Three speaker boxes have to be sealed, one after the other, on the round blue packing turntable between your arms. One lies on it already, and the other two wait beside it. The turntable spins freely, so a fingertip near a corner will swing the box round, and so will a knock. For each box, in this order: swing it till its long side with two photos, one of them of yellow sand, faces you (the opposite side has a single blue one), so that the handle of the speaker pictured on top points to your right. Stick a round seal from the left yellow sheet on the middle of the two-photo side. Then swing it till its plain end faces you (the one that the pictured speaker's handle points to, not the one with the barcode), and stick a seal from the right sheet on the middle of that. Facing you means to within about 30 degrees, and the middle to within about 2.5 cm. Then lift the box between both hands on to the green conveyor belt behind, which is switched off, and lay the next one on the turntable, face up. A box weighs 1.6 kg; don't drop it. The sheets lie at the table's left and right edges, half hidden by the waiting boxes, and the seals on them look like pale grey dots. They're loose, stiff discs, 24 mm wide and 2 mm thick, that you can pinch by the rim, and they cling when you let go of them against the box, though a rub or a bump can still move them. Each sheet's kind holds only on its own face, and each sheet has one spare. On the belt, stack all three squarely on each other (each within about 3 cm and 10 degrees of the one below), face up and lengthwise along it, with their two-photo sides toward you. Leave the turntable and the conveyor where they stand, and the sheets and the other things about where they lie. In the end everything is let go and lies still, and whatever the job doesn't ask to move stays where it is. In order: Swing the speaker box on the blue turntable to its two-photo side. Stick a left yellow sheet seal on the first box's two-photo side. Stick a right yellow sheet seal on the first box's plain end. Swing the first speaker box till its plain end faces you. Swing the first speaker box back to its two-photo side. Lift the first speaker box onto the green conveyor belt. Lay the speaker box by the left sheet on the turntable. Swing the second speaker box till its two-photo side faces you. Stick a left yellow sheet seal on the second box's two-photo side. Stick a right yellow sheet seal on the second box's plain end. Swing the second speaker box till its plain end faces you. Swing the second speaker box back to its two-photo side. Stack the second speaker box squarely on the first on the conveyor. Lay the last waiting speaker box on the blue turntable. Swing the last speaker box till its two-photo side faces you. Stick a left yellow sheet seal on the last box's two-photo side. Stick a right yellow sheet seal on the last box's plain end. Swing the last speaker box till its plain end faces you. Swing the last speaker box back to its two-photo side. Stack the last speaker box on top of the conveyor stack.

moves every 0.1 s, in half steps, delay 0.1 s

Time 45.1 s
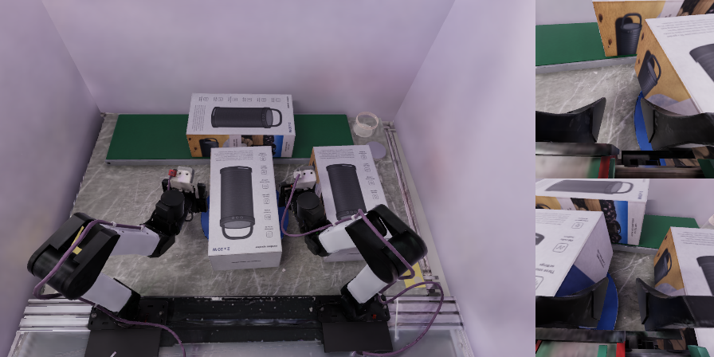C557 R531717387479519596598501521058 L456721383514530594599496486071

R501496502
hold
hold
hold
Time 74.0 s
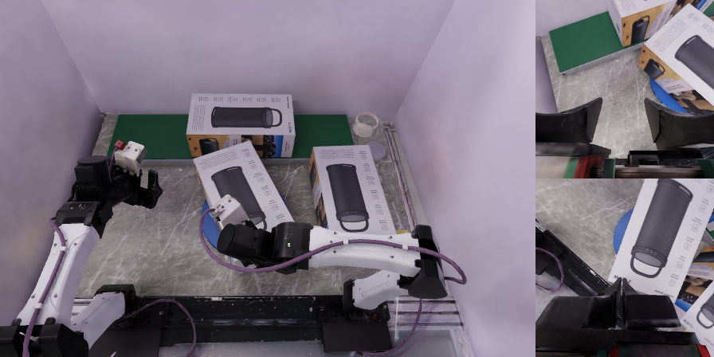C557 R492693327457574552566486574004 L430692368527555579594500467085

R416560435445412458500
R471572436456434473500
R496570443465450489500
R516548450472466501500
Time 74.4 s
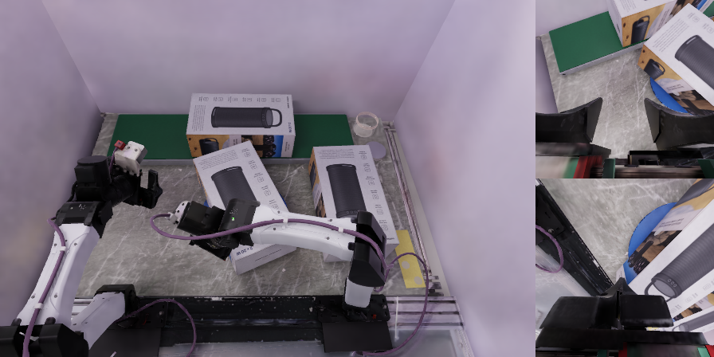C557 R482702327468591527540488591000 L430692368527555579594500467085

R526536454474474506500
R544508455479480511500
R558494458481486512500
R580492462484492513500
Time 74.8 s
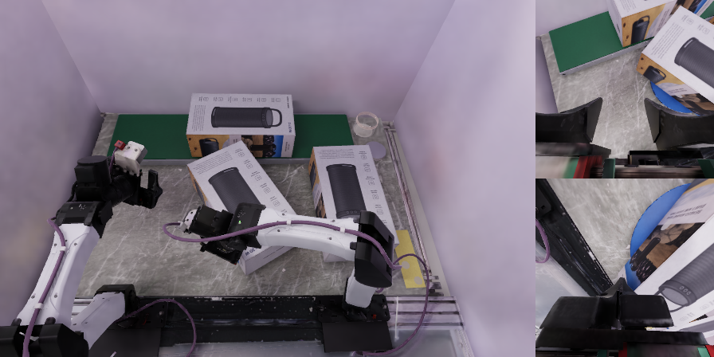C557 R489709326469593521536491593000 L430692368527555579594500467085

R593494469485498515500
R609496485490506522500
R616496497493514529500
R611496516500522537500
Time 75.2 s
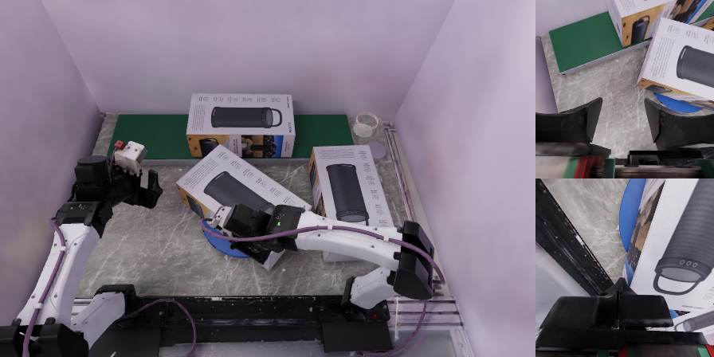C557 R507708327467591525543491590000 L430692368527555579594500467085

R599496530504528542500
R574496543507530536500
R558498551504530531500
R531500548500522522500 L501500502
